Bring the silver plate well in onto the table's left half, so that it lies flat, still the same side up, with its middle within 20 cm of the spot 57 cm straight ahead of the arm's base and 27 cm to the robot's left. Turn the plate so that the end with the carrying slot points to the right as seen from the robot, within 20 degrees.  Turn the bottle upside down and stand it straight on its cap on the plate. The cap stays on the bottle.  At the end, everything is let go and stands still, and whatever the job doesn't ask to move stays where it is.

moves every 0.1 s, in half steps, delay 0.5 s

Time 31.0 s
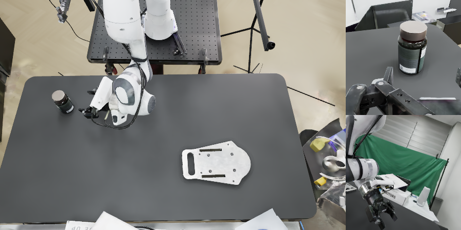C563 R398751396410535526527498596088e465624440

R480520490
R484520488
R490518485497494501500
R494516482497494501500
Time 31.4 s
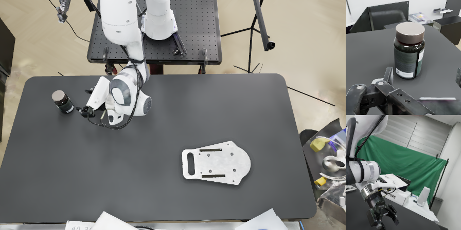C563 R395752399410534528529498596088e464626440

R497516482497494501500
R497514482497494501500
R497514482497494501500
R498514487
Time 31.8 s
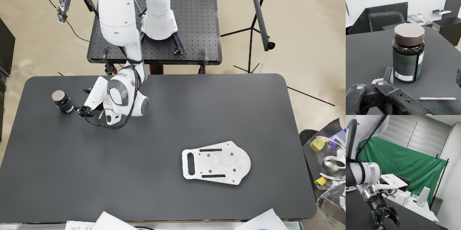C563 R392753400410534529530498595088e463627439

R501512491
R500508496
hold
hold
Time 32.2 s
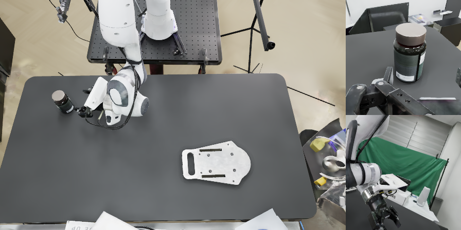C563 R392754399410533528529498596088e463627439

hold
hold
R502496501
R502496501
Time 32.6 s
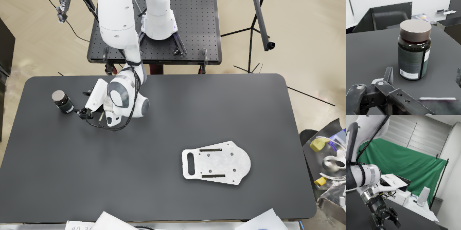C563 R392755397409533526527499596088e462629438

R502496501
R502496501
R502496501
R502496501
R501496503
R501496503
R501496503
R501496503
R501496503
R501496503
R501496503
R473506507
R444514511
R443516510
R429526513
R430534511
R434538509499498497500
R442538502
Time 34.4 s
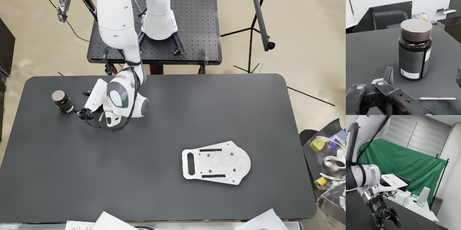C563 R391755397409533526527499596088e461629439

R451536500
R458534496
R464532494
R466530494
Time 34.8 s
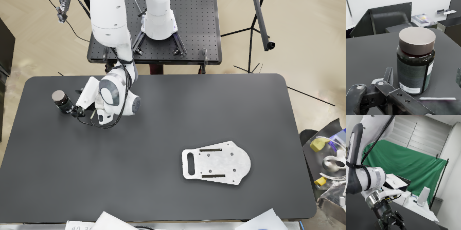C563 R381756401410534526528500596088e457629440

R469530493
R469528493
R468528495
R470528496
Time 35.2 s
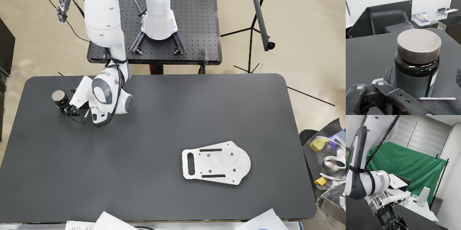C563 R375758403410535526528499596088e454630440

R475526494
R481524493
R485520491
R487520490
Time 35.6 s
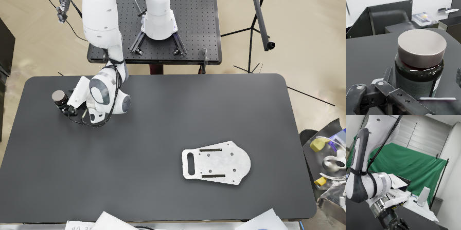C563 R373760403410535526528499596088e453632440

R489518491
R492514493
R496508495
hold
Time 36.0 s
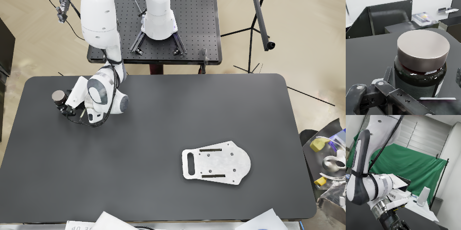C563 R371761404410535526528499596088e452633439

hold
R502494501
R502494501
R503494502
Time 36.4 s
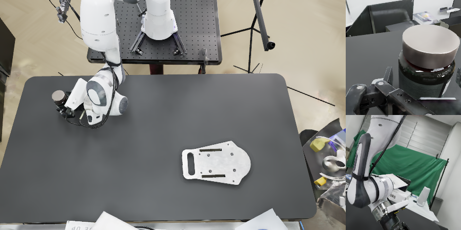C563 R369763403410535526527499596088e451635439

R503494502
R503494502
R503494502
R503494502
R503494502
R503494502
R502494504
R502494504
R502496504
R501498503
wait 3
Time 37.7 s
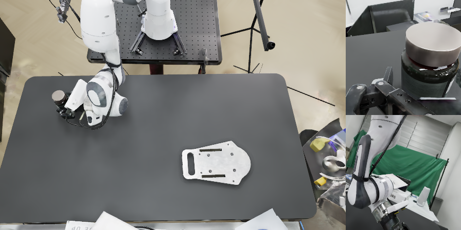C563 R369764402410535525527500596088e451636438

hold
R500500500500500500460
R500500500500500500460
R500500500500500500460
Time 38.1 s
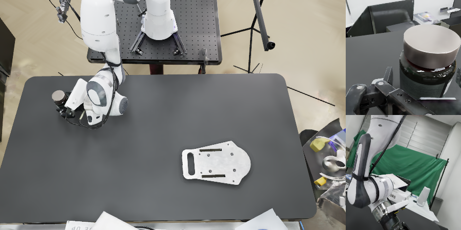C563 R369763402410535525527500596088e452635438

R500500500500500500460
R500500500500500500460
R500502500500500500460
R500502500500500500460
R500502500500500500460
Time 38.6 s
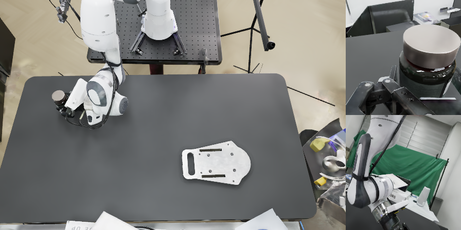C563 R369763402410535525527500596072e452635438

hold
hold
hold
hold
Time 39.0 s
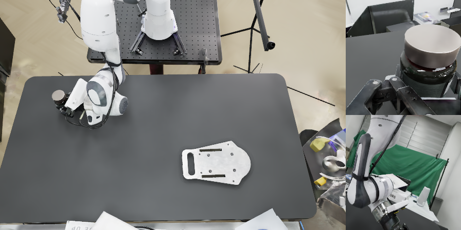C563 R369763402410534525527500596063e452635438

R512478496
R525456490499500497490
R552446480497502489490
R573438472494502482490
R580440472496502479490
R587446473495500469490
R590456475496500460490
R565466486497500466490
R562468486497500463490
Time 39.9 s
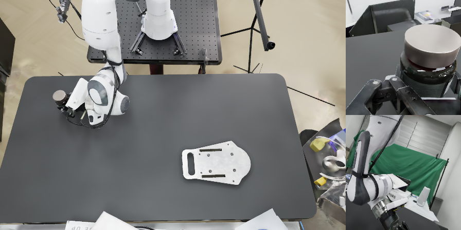C563 R374760400411538524527502596063e453631440

R565474486495502457490
R576478479492502451490
R584476474490500447490
R586476470490498447490
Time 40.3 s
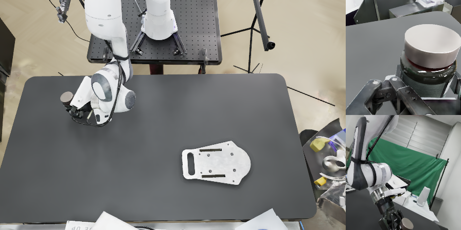C563 R386756395416550522527502596063e456624444

R586476470490498447490
R586478470490496447490
R585482468487496448490
R585484468487496448490
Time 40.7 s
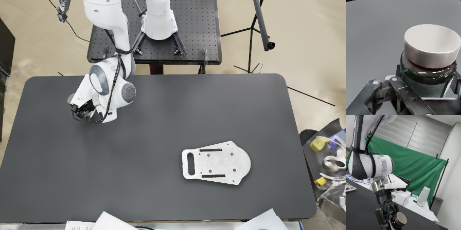C563 R396756391429567520528502596063e456617450

R586484466487496448490
R585486465486496447490
R584486462486496447490
R584488462485496448490
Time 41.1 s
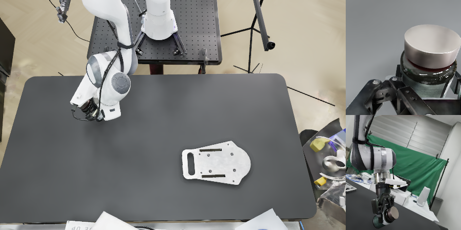C563 R412755386452586514529501596063e454612456

R583490459483494447490
R585498456483494447490
R586504451482494445490
R586512447480496444490
